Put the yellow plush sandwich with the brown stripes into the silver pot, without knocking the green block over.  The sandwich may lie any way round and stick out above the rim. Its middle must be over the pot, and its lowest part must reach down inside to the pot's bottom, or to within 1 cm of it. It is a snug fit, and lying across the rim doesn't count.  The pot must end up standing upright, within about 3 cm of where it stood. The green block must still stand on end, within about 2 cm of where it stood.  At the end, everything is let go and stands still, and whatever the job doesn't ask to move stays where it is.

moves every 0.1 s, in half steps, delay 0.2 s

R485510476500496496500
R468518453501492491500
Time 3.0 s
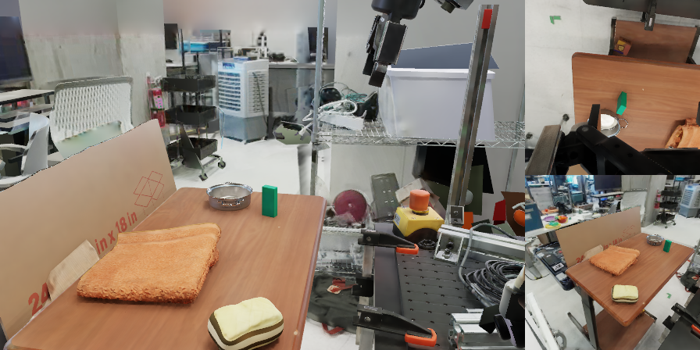C518 R545524453479597512491510401088e658425391

R455526433500490488500
R447530423500490486500
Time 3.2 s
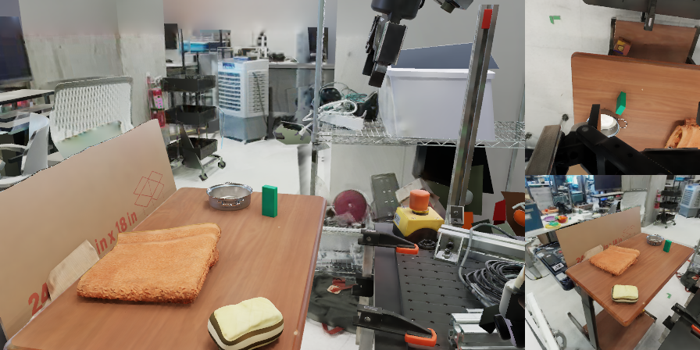C518 R544525451480597512493510401088e657425392

R444532421499490483500
R445532424498490484500
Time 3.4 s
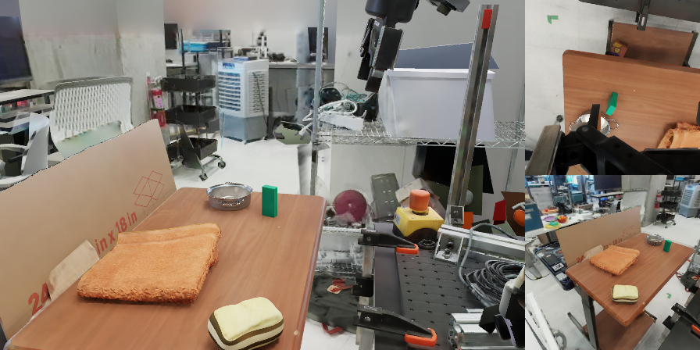C518 R540527445483598512496511401088e655423393

R445532424498490482500
R447532423498490482500
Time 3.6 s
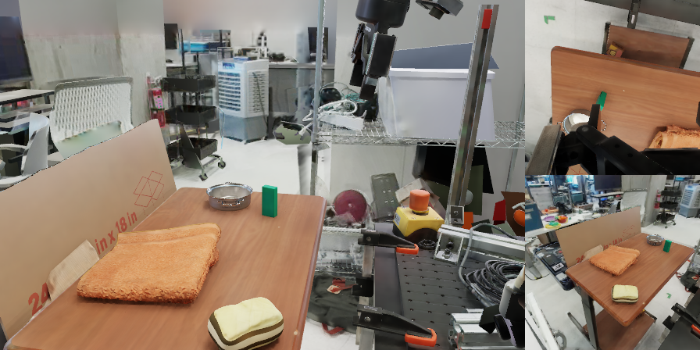C518 R536529439486598512500512401088e650422394

R447532423498490482500
R448532421498490482500
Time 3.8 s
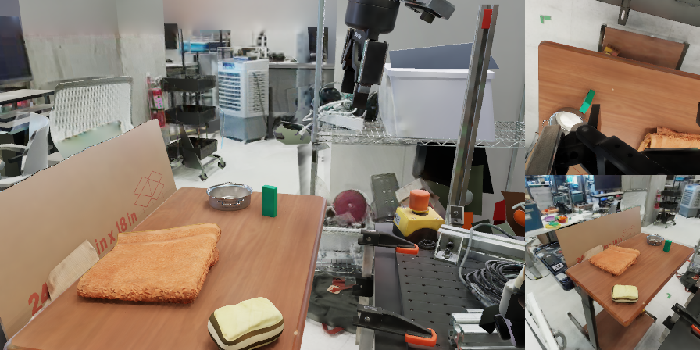C518 R533531435488599512503512401088e646421395

R448532421496492481500
R448530421496492481500
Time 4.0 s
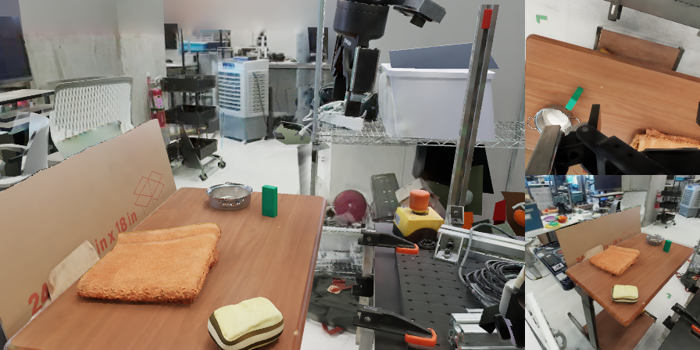C518 R529533430491599511507512401088e641420396

R448530421497492479500
R447532420499490480500
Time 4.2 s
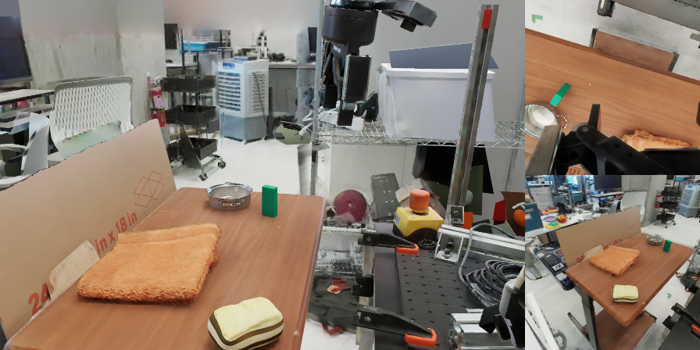C518 R526535424494599511511512401088e635419397

R448532421499490480500
R447534420499492480500
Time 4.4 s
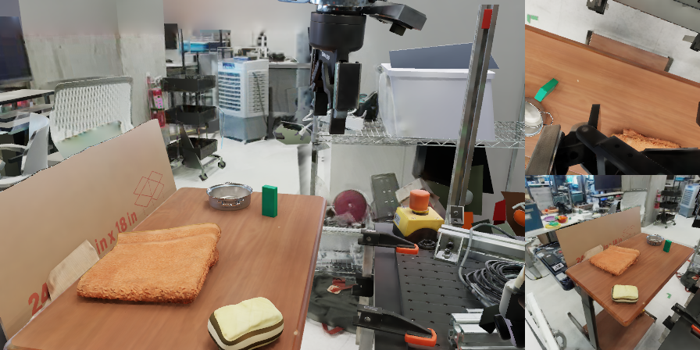C518 R522537418498599511515511402088e629418398

R447532420499492480500
R448532421499492480500
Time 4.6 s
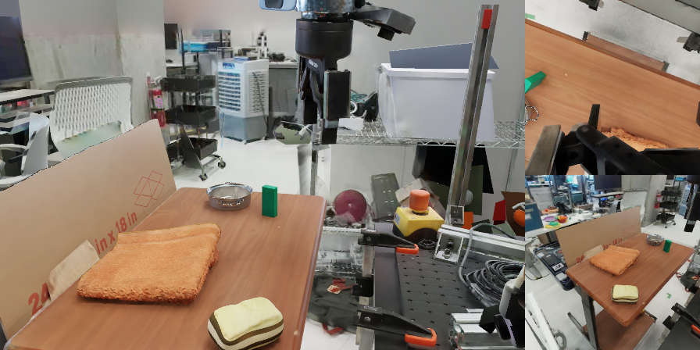C518 R517540411502599511520511403088e621418398

R448532419497492479500
R448532419497492479500
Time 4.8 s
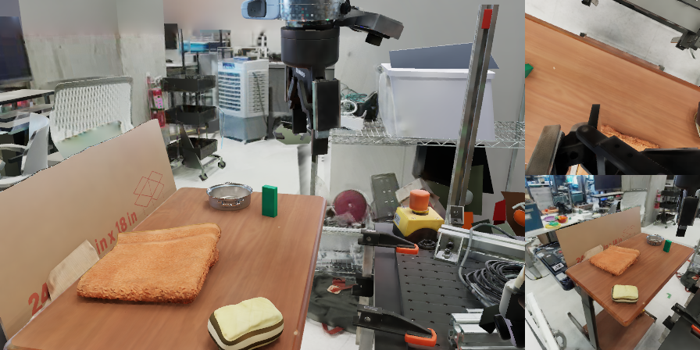C518 R514542407505599512522510403088e616419398

R450532420499492480500
R448534419499492480500
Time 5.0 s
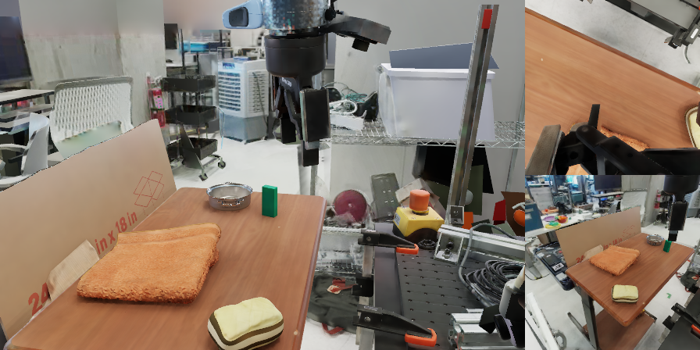C518 R509545400509599512527509404088e608420397

R448534419499492480500
R448534421499492480500
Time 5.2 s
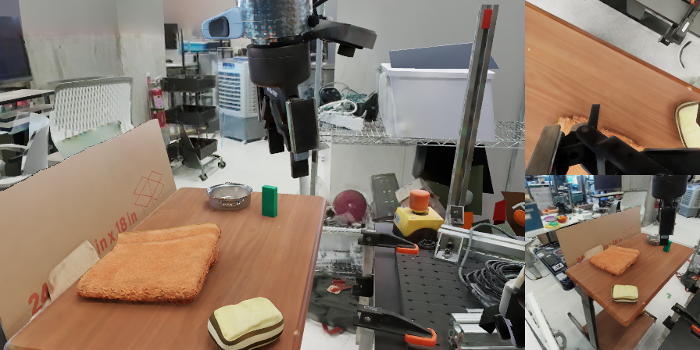C518 R505547394513598512530508405088e601422397

R447534423499492480500
R446534422500490481500
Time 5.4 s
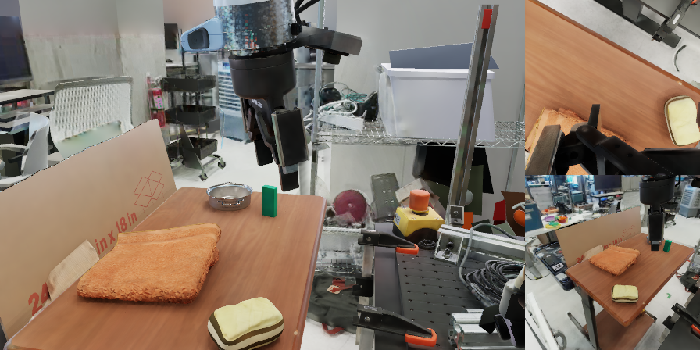C518 R502549388516598512533506406088e594425396

R447534423500490481500
R449540424501490479500
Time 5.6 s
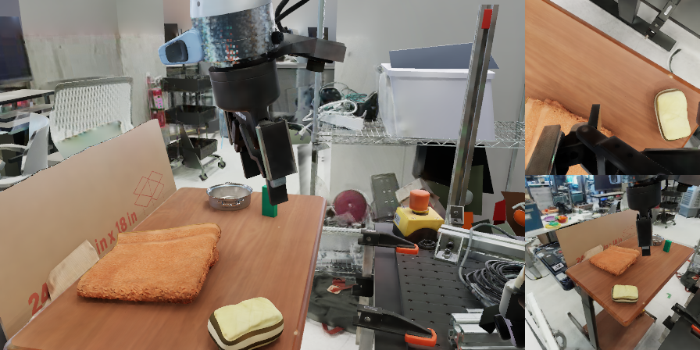C518 R499551384518597512536505407088e590427395

R451544428503490481500
R453546436503492481500
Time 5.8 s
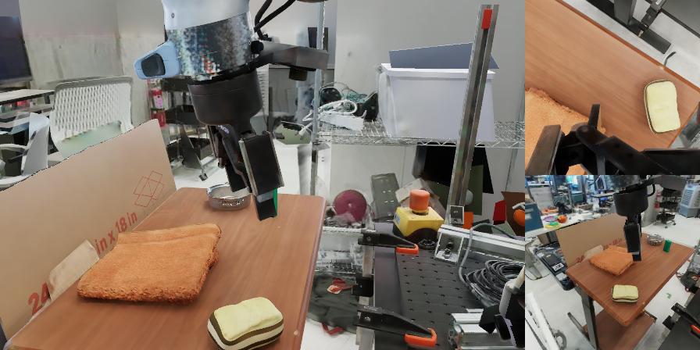C518 R494554376523597513540503408088e582431393

R463538454503494485500
R474540471504496491500
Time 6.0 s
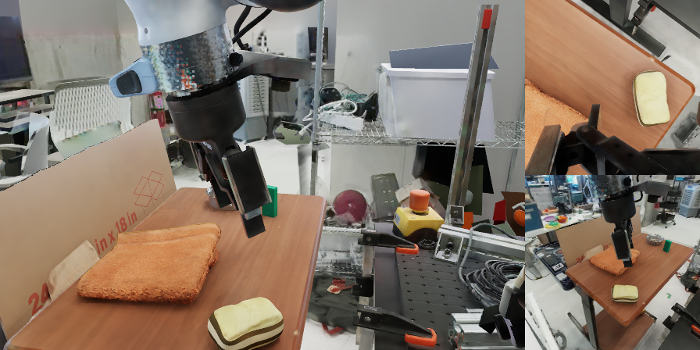C518 R492556372525596513542501409088e577434392

R485538486504498493500
R494536494506498494500
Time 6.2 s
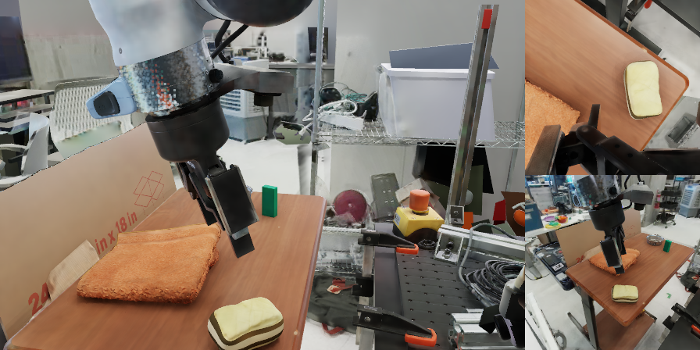C518 R489560367528595513543499410088e572439390

R498532496505498496500
R499528497
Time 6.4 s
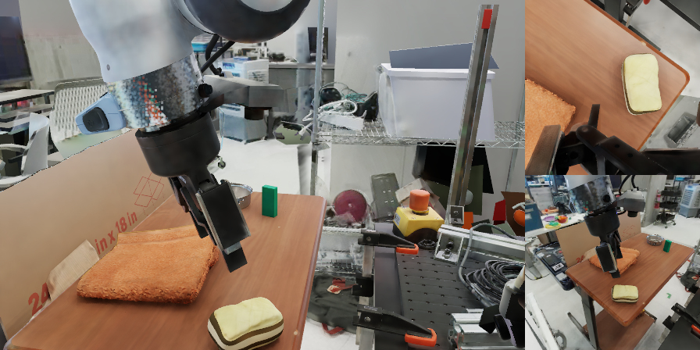C518 R488563366529595513544499410088e569442389

R499522497
R498520496
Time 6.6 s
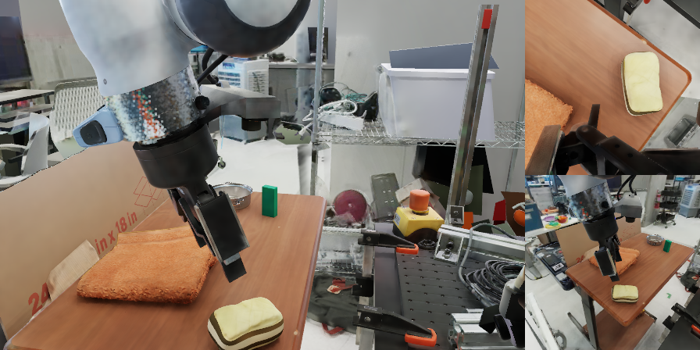C518 R488565366530594514544499410088e568443389

R498520496
R498522496
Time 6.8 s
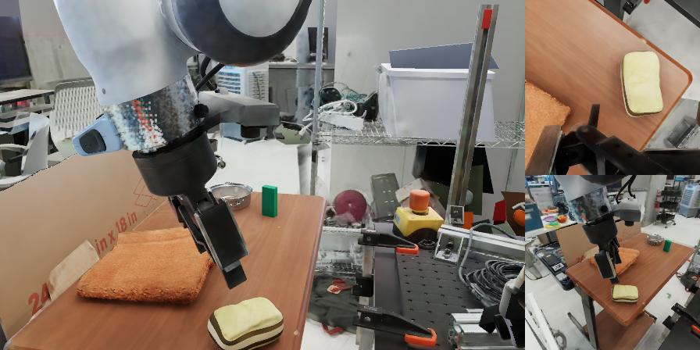C518 R488567365531594514545499411088e567444389

R497520498
R496516500
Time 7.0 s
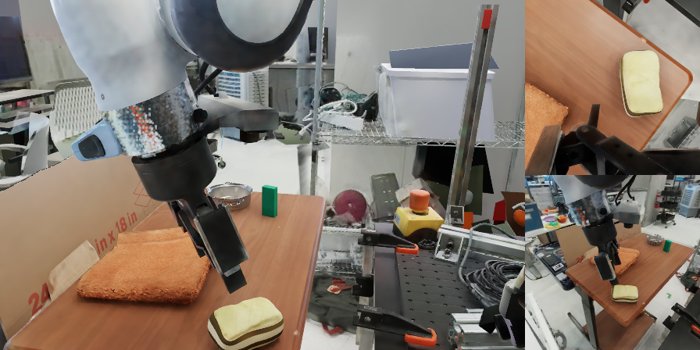C518 R488568365531594514545498411088e567444389

R496512500
R496508500
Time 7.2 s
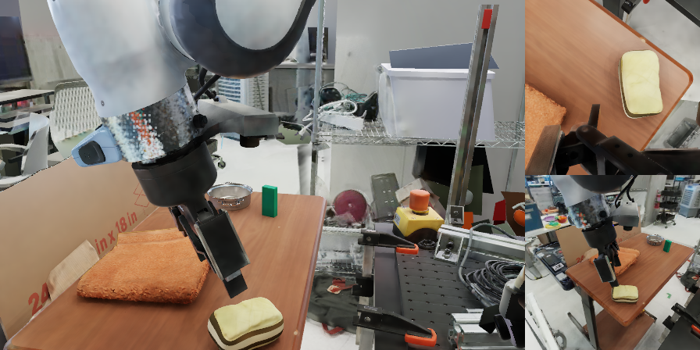C518 R488569365531594514545498411088e566445388

R496506500
R496506500
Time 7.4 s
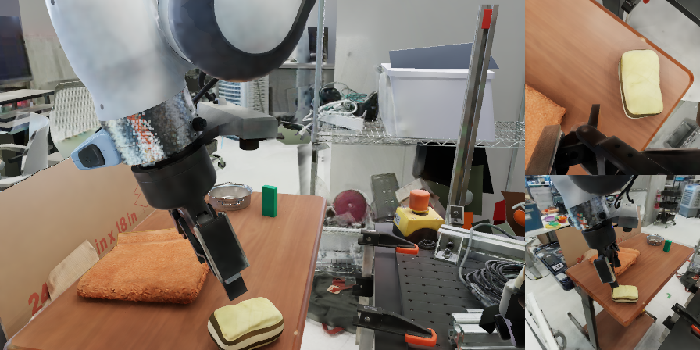C518 R488569365532594514545498411088e566445388

R494506501
R497506501
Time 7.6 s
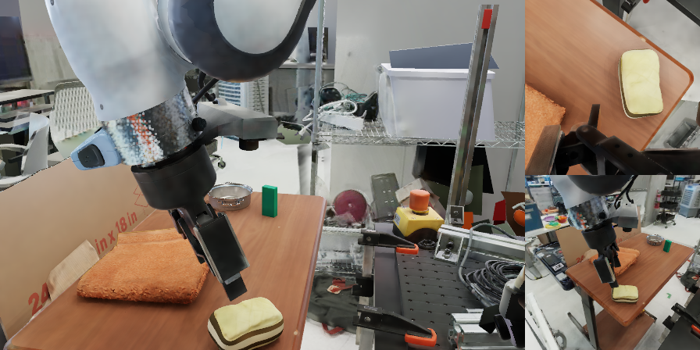C518 R488569365531594514545499411088e566445388

R500504500
hold
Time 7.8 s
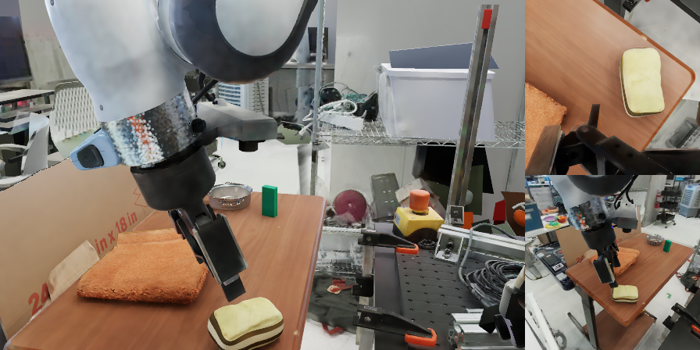C518 R488570365531594515545500410088e566446388

hold
hold
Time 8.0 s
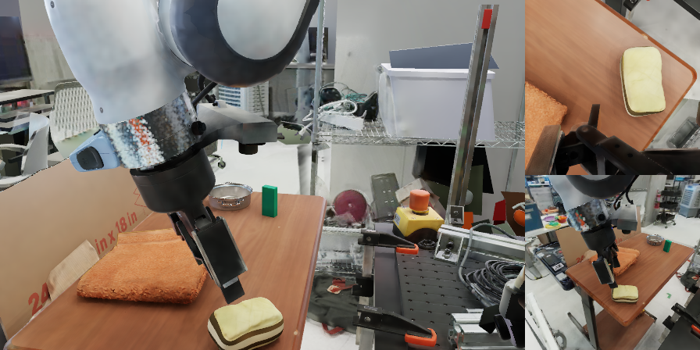C518 R487570365530594515544500410088e565446388

hold
R510520499500490500500
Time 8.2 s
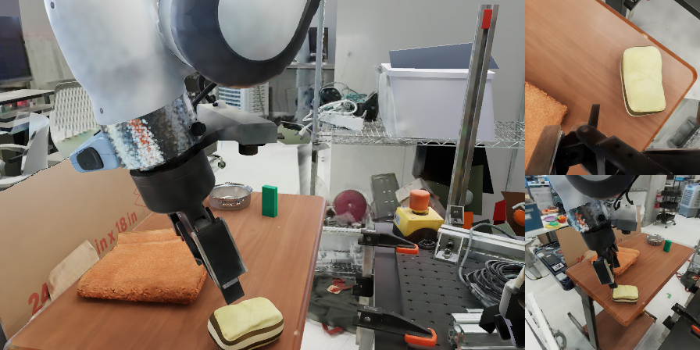C518 R487570365530594515544500410088e565446388

R520542499500478500500
R520542499499478497500
R523548501498482496500
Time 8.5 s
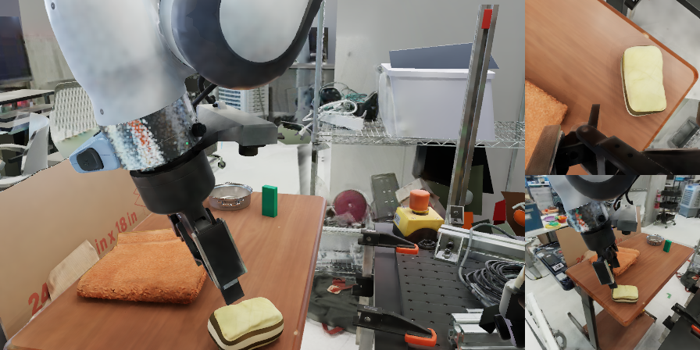C518 R487572365529594517547501412088e565446388

R519546503497486498500
R515544507498488499500
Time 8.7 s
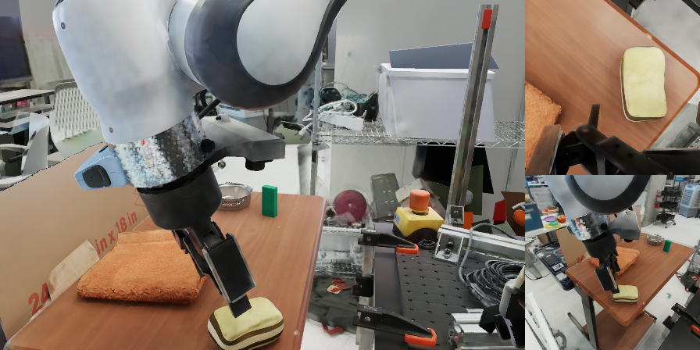C518 R489575364529594518550501413088e565447387

R512530508498490499500
R510526507498492499500
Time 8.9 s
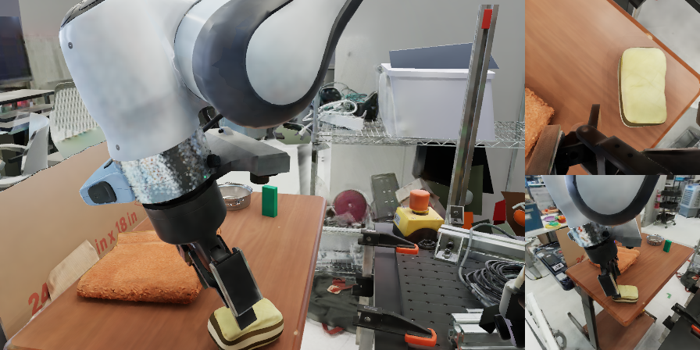C518 R490578364529594519552501415088e564448387

R507522507498494499500
R507520507
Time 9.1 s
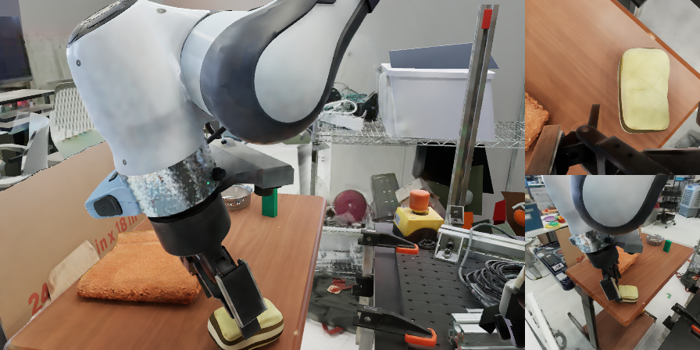C518 R491581364528594519553501415088e563448387

R506520509
R506520509
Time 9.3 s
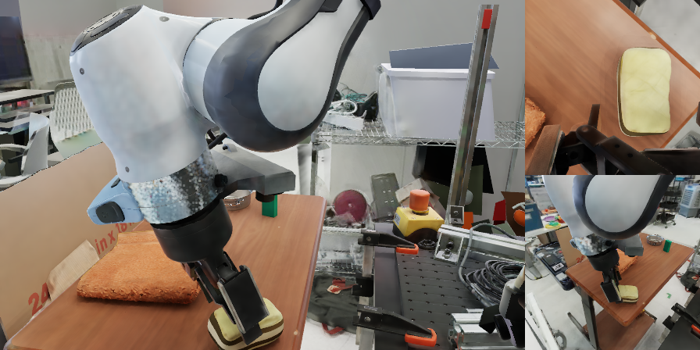C518 R491583364528594519554501416088e563449387

R505520510
R507520512
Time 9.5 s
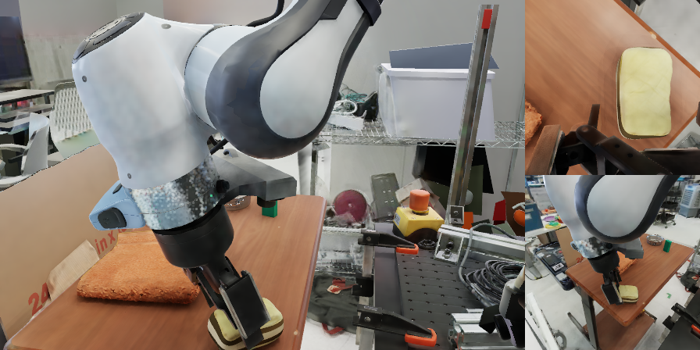C518 R491584364528594519554501416088e562450387

R505514510
R505508510498498499460
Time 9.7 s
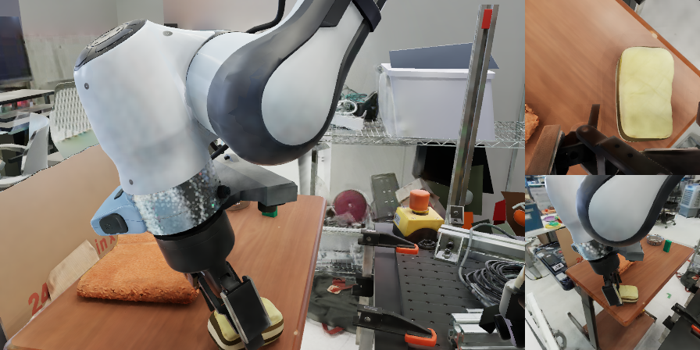C518 R492585364528594519554501416088e562450387

R503504509498498499460
R503500509498498499460
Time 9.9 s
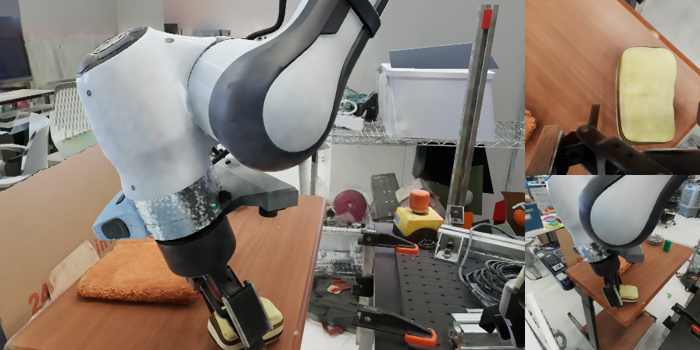C518 R492587364528594519554501416087e562451387

R503500509498498499460
R503500509498498499460
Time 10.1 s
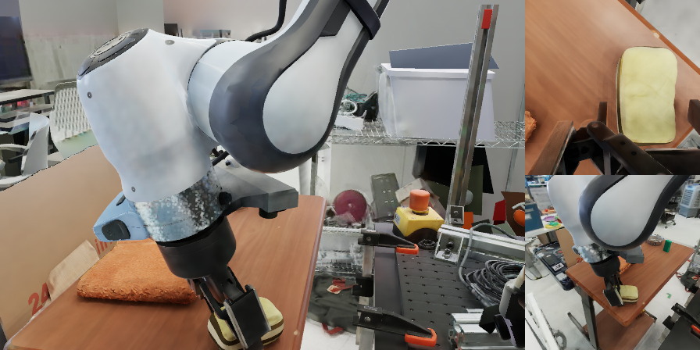C518 R492587364528594519554501416066e561451387

R502500508498496499460
R504500505498498499460
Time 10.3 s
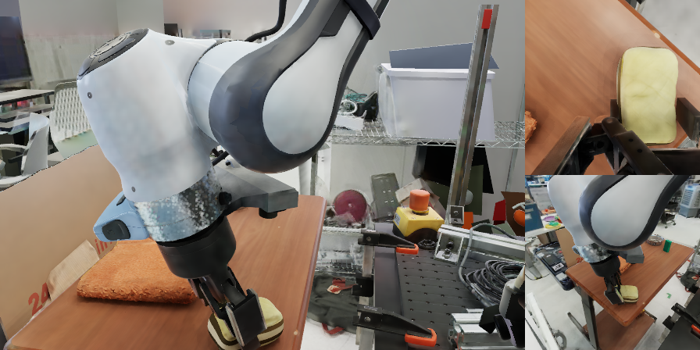C518 R492587365528594519554501416051e561451387

R503500502498498499460
R504498500500500500460
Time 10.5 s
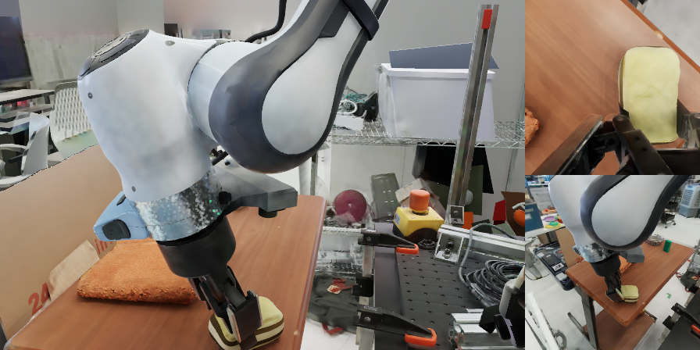C518 R492587365528594519555500416041e561451387

R503498499500500500460
R503498499
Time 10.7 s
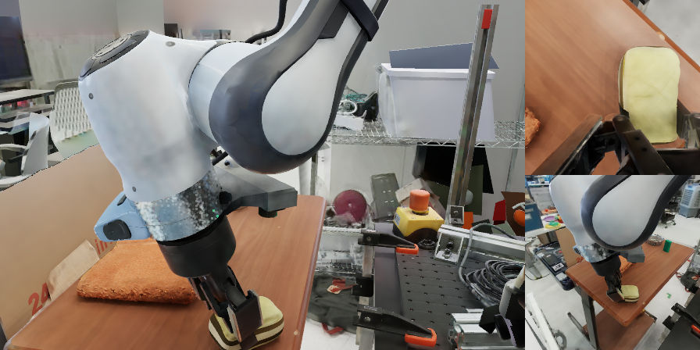C518 R492587366528594519555500417041e561451387

R503496499
R503496499
R503496499
R501498498
R501498498
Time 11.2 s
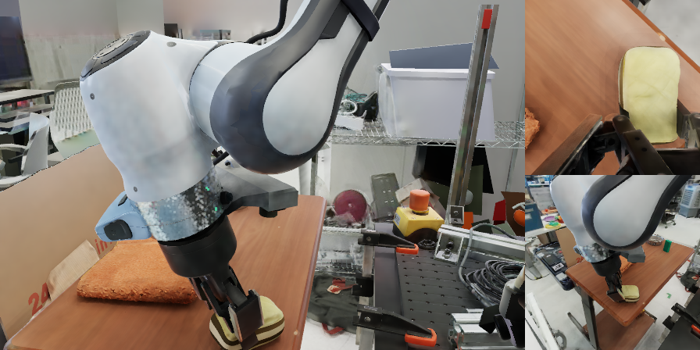C518 R492587366528594519555500417041e562451387

hold
hold
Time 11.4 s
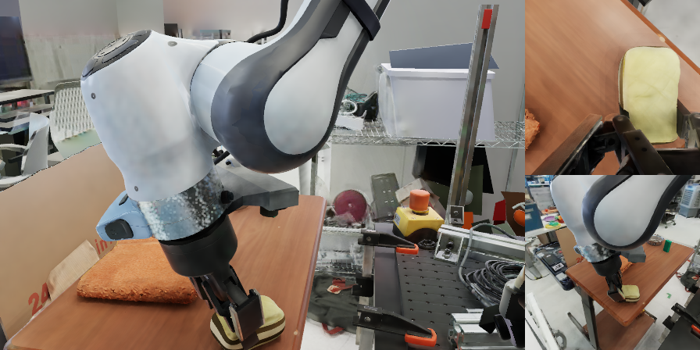C518 R492587366528594519555500417041e562450387

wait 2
R500476504
R498452511
R497416527
R500388540
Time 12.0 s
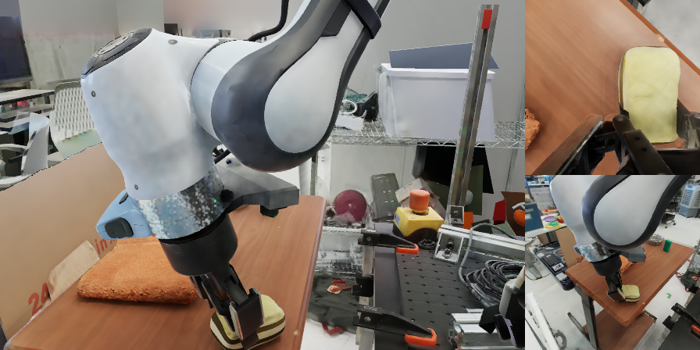C518 R492586366528594519555501416041e563449387

R501382572497500501490
R501390601495500504490
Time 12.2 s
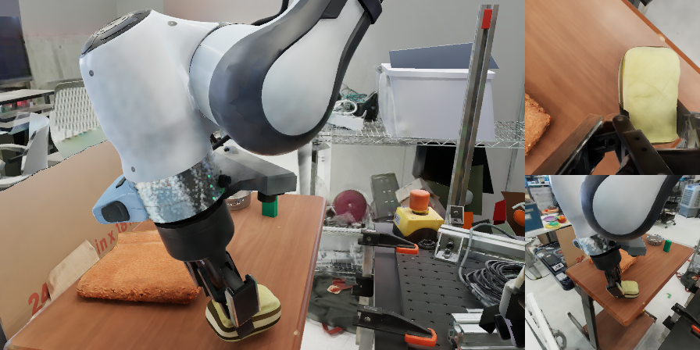C518 R490579367527595519555501417041e565446388

R504424615495500504490
R506456616495500504490
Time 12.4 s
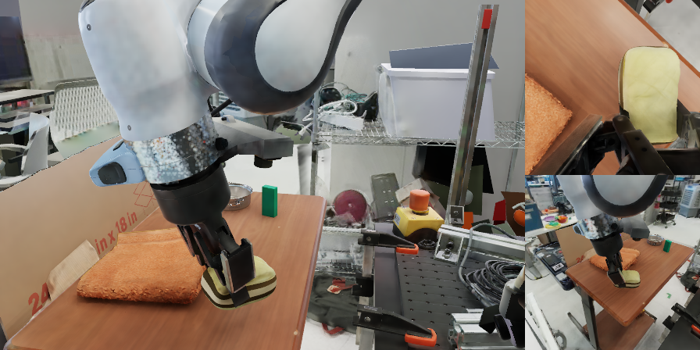C518 R489573371525595518555501417041e568443389

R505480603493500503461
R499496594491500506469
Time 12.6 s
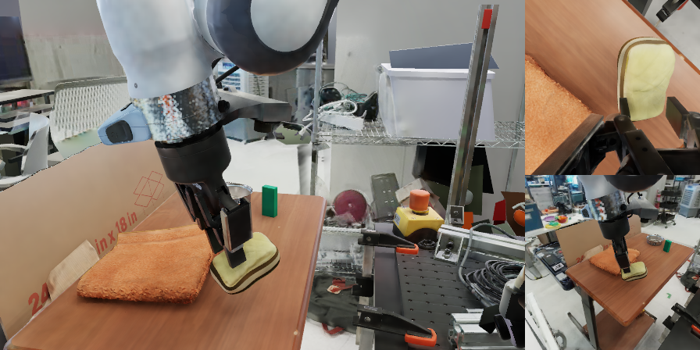C518 R488565383523596517555501416031e573438394

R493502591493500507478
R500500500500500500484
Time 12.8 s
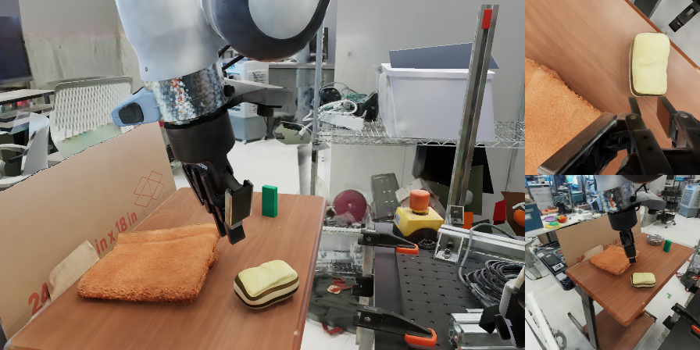C518 R489565389522596516555501416020e574437396

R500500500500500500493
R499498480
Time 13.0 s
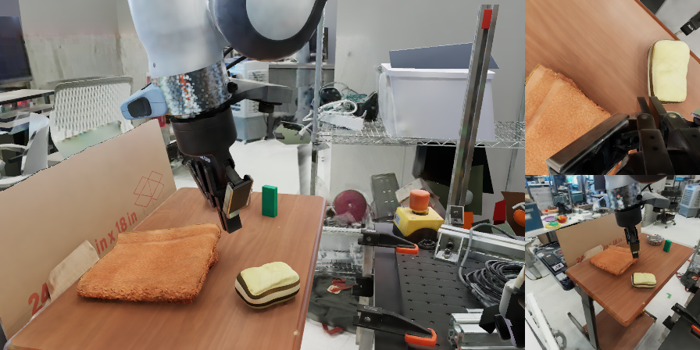C518 R488565395521597514554500416003e575436398

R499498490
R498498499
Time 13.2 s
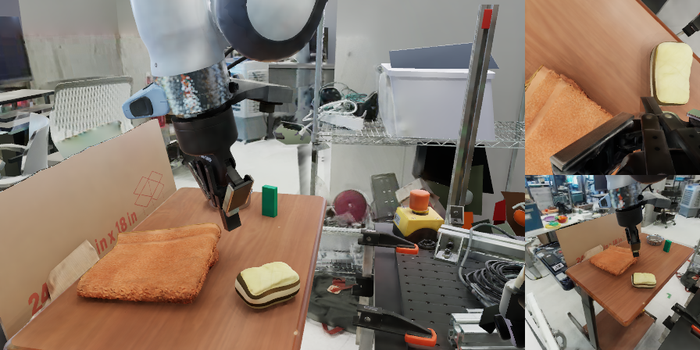C518 R488565395521597514555500416000e575436398

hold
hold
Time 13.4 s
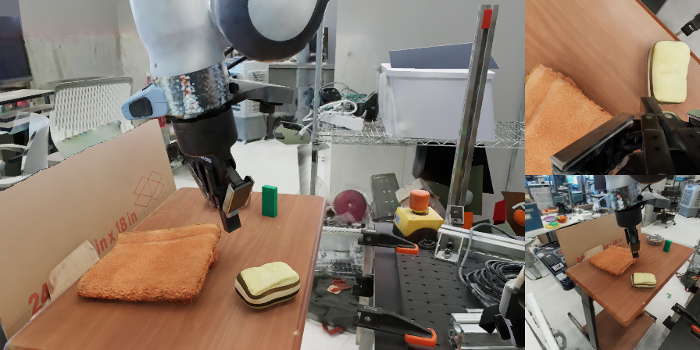C518 R488565394521597514555500417000e575436397

R507506493502502497540
R513512487503504495540
R520520480504504493540
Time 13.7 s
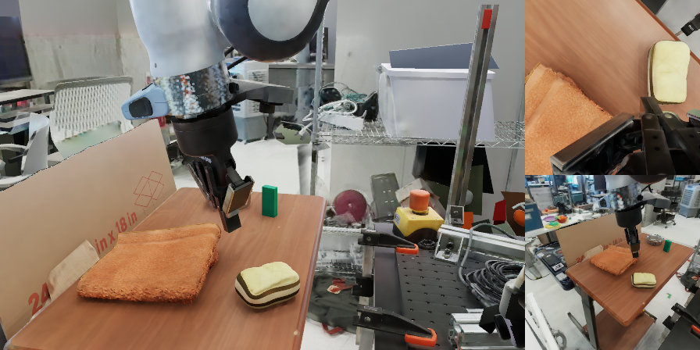C518 R488565394521597514555500417002e575436397

R525524476505502492540
R528528475507502490540
